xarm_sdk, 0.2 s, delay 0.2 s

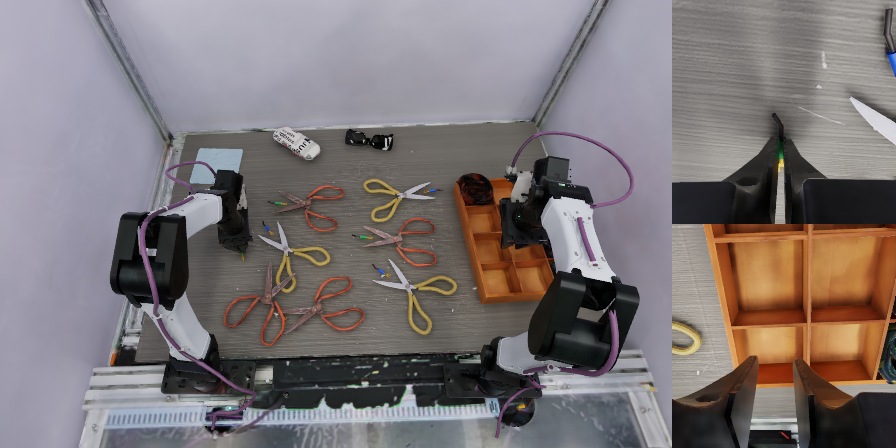R 277 -366 129, 34 1 -94, 1 -100 0, 25. L 324 277 19, 26 4 -97, 14 -99 0, 6. Camera -169 -4 955, 51 3 -86, 2 -100 -3
right.set_servo_cartesian([276.9, -366.0, 128.5, -180.0, -19.6, 0.8])
right.set_gripper_position(234)
left.set_servo_cartesian([323.6, 277.4, 19.2, -180.0, -15.0, 8.1])
left.set_gripper_position(52)

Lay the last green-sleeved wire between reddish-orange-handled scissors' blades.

right.set_servo_cartesian([276.9, -365.8, 128.4, -179.9, -19.6, 0.8])
right.set_gripper_position(228)
left.set_servo_cartesian([329.3, 280.0, 19.3, -180.1, -15.7, 10.1])
left.set_gripper_position(0)
